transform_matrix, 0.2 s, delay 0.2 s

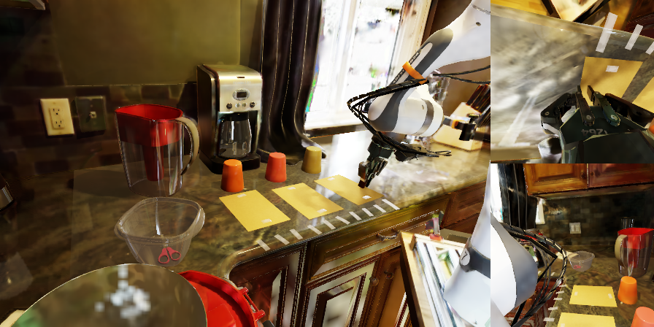R 235 -347 16, 19 -5 -98, 55 83 7, 18. Camera 326 593 416, 31 -87 -37, -94 -35 4
matrix: -0.815 0.548 0.188 0.235 0.550 0.834 -0.046 -0.347 -0.182 0.066 -0.981 0.016; gripper: 0.018

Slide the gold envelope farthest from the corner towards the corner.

matrix: -0.807 0.563 0.179 0.240 0.564 0.824 -0.052 -0.330 -0.177 0.059 -0.982 0.010
